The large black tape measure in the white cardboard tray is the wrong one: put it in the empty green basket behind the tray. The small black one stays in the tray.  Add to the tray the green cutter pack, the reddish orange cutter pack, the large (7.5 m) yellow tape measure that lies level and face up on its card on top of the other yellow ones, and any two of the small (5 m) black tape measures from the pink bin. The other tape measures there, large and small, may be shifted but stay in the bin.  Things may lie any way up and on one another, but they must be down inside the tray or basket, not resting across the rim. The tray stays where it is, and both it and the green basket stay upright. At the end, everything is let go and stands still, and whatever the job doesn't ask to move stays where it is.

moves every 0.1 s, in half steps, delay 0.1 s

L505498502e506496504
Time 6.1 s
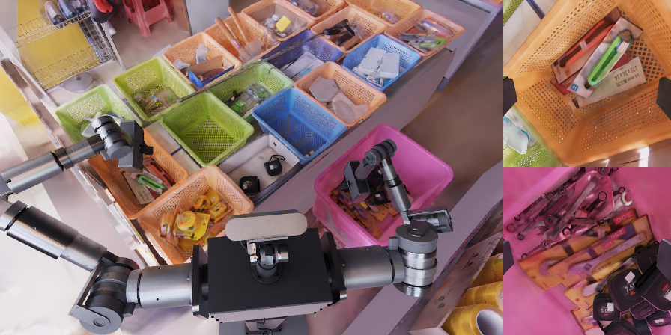C559 R599802389497600502489498599080e647771343 L399725390497596529506529405080e344648314

R500500504 L513500506499492503500e522482513
R500500504 L527496513500484504500e549464526
L543494517499480509500e574452533
L556494521500476511500e600442540
L569498522503472514500e622438539
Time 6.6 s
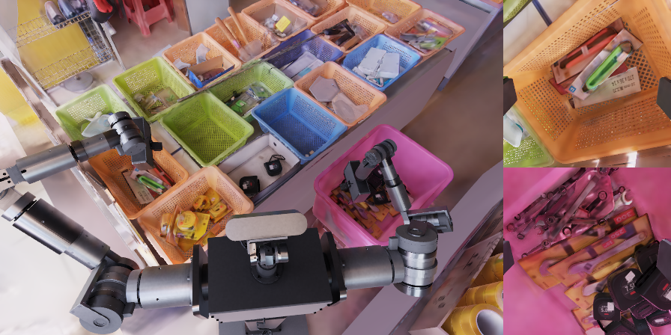C559 R599802389497600502489498599080e647771343 L407724392491596528517529406080e356641319

L575500521506468515500e640442536
L583506518509468516500e653450531
L585512518513468516500e661462526
L586520515515470516500e666474517
L580524511515472516500e659488509
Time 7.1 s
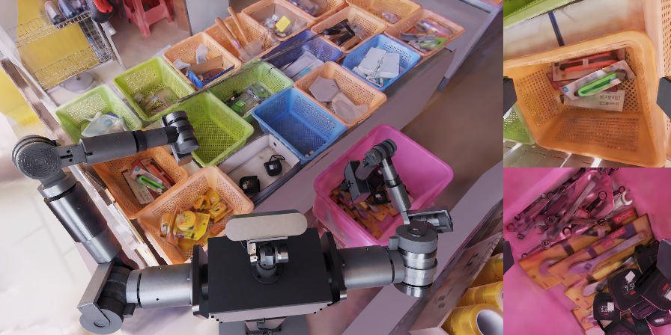C559 R599802389497600502489498599080e647771343 L429725397472591530542540418080e392628327

L572526508516474513500e650500502
L564530504517478510500e630508497
L551528503515482511500e610514495
L535522501512488508500e582514495
L518514501508494503500e546510497
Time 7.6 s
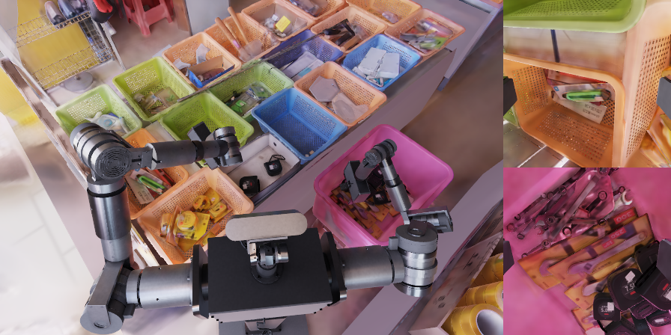C559 R599802389497600502489498599080e647771343 L446732398458584534555554436080e425628327

L505506502e519506499
hold
hold
L496500501
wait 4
L508508503499496498500e504508509
L530530511500490489500e504524531
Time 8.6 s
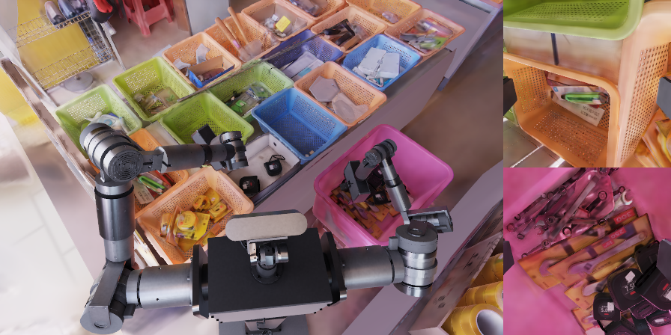C559 R599802389497600502489498599080e647771343 L448733399456583536556556439080e430630328

L559560519500482478500e502544558
L582586521498472468500e504568578
L597606521496464463500e504588589
L606618516492456460500e505608593
L606626507488450460500e505618588
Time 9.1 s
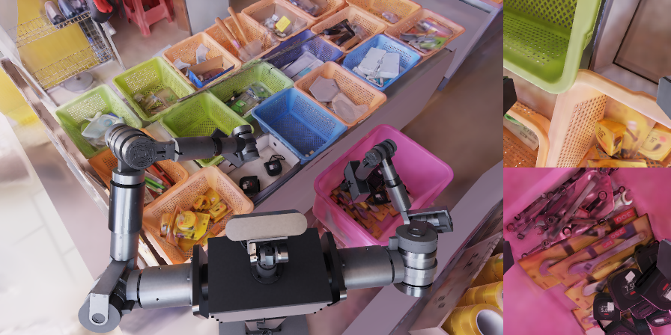C559 R599802389497600502489498599080e647771343 L467751405471592526582538458080e431645343

L599626499485448463500e506624575
L586618494483450468500e506620562
L573602488482454473500e505608545
L552580485485464480500e504584531
L528548489492480490500e502550516
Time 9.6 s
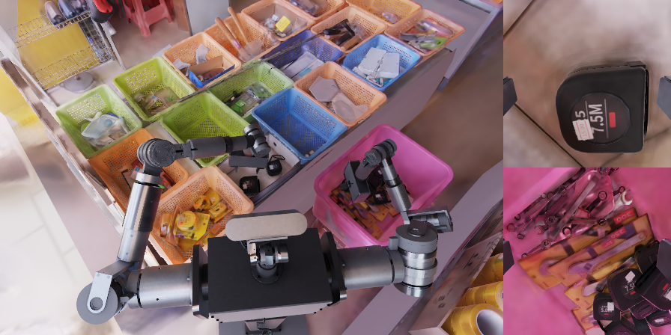C559 R599802389497600502489498599080e647771343 L489778405493600506600507499080e433672359

L510520494497494497500e500520506
L503506497
hold
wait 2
L495510504
L490518508500498500500
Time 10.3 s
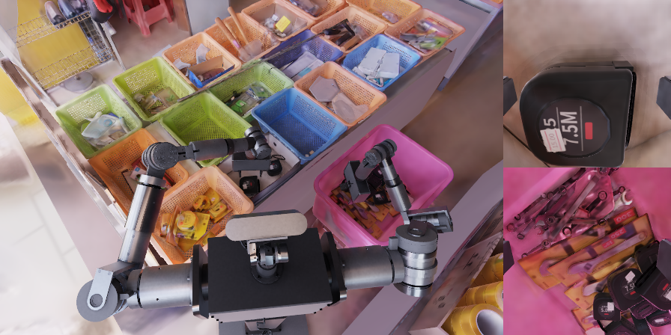C559 R599802389497600502489498599080e647771343 L492783404495600503600504505080e433679361

L491524506
L495526504
L498518501e490524508
L499516498e489526509
L501520497
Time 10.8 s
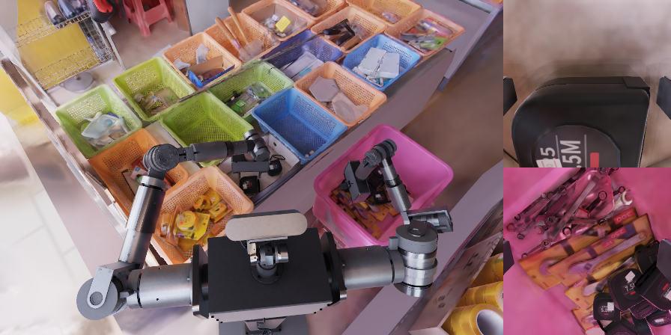C559 R599802389497600502489498599080e647771343 L491787405495600504600505505080e433682363

L499520498
L498512501
L497504493494500500500
L497500486489498500500
L499502487488498498500e490530508
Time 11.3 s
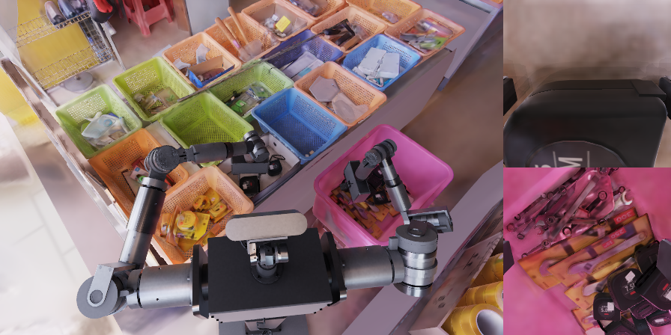C559 R599802389497600502489498599080e647771343 L490791404495600501600505506080e432686364

L499502492493500499500e488530507
L502504488491500499500
L502502488491500499500
L501500493491498499500
L501500491491500499500
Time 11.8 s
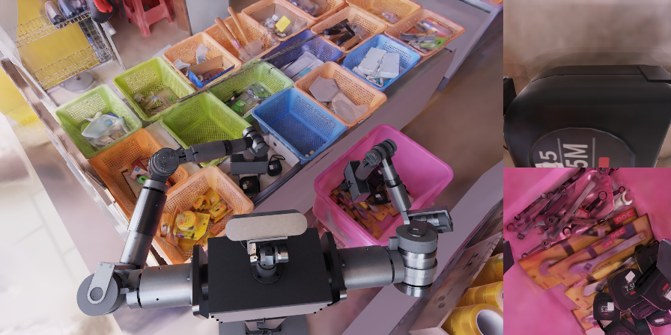C559 R599802389497600502489498599080e647771343 L490791402496600492600505506080e431691365

L501502493493500499500
L500502496497500499460
L502500499500500500460
L500500500500498500460
L500500500500500500460e496508501
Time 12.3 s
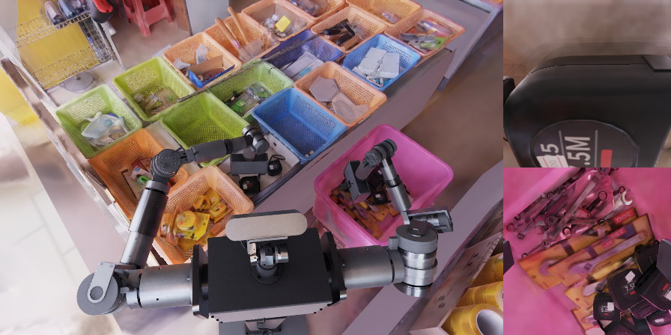C559 R599802389497600502489498599080e647771343 L490791401496599489600505505079e431693365

L500500500500500500460
L504490499
L498476501
L500480500
L499488503
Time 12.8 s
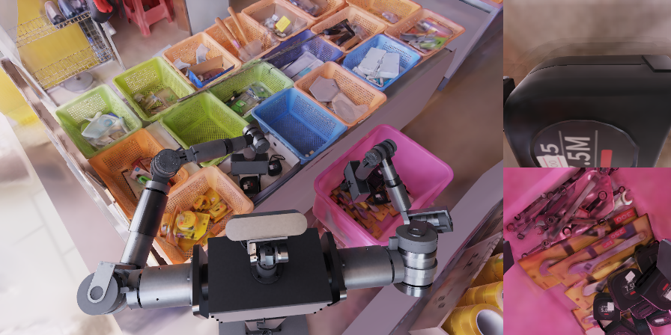C559 R599802389497600502489498599080e647771343 L490789400496599488600504505079e431693365

L499496503
hold
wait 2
L499456529509508501490e503484497
L496358586526526505490e510446487
L490286614538536508490e517418478
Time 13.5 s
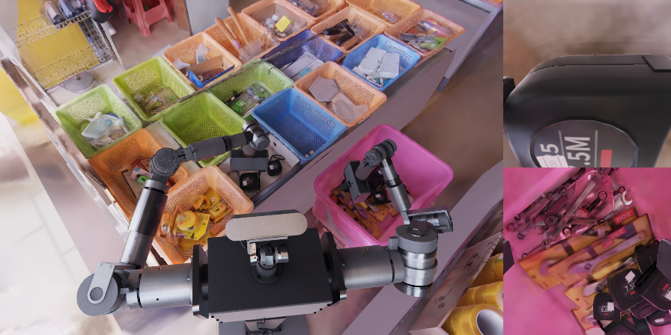C559 R599802389497600502489498599080e647771343 L489780405494600493600506500079e431690364

L493314585531526507490e513428478
L499416530513510501490e506468489
L502480506
hold
hold
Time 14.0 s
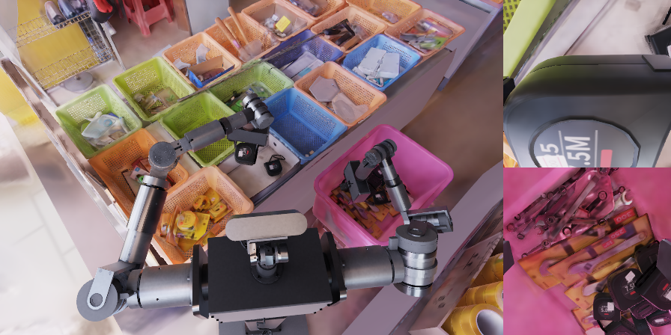C559 R599802389497600502489498599080e647771343 L488752418491599511598510485079e433679361

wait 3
L490494519502502499490e499506503
L460478561506506500490e487518510
L419470599510506498490e472532516
L386476608508504499490e460540518
L374492589e462540518
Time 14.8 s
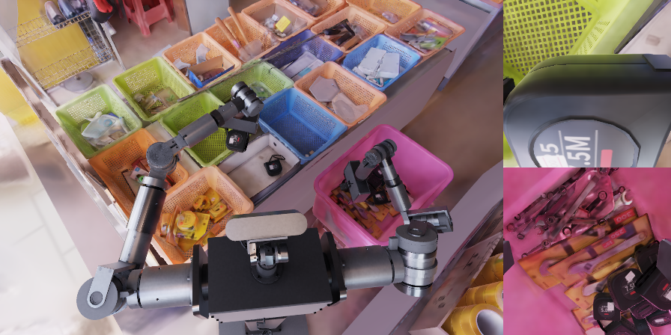C559 R599802389497600502489498599080e647771343 L476746434492598518597512481079e429682363

L407504553500498500490e472528511
L462506518e487512505
L494502502
hold
hold
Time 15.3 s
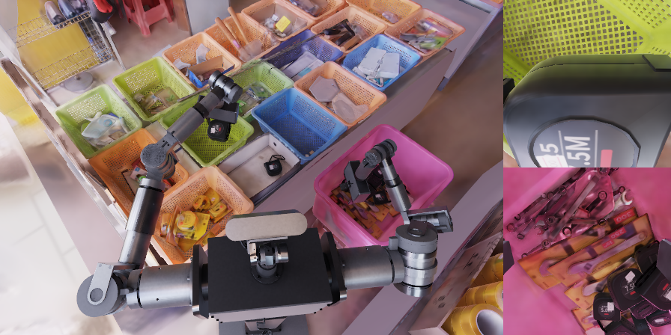C559 R599802389497600502489498599080e647771343 L460747444491598518598512482079e424688366

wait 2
L491522506499504503490e499514503
L474578515497514508490e493550509
L454644519492524512490e486592512
L445680509488530513490e484614509
L447670498487526512490e482608503
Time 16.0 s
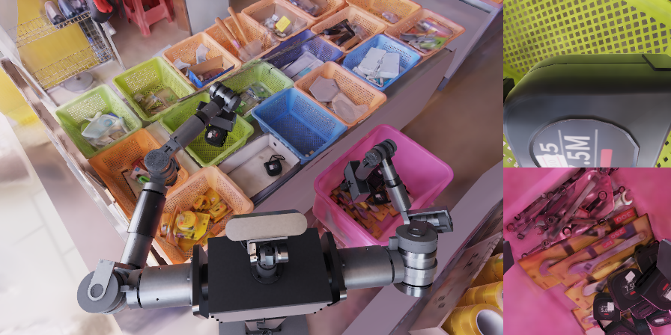C559 R599802389497600502489498599080e647771343 L456760447488598519594517470079e424697367

L464622491490516508490e490576497
L485556491494506502490e495534498
L499512496
hold
hold
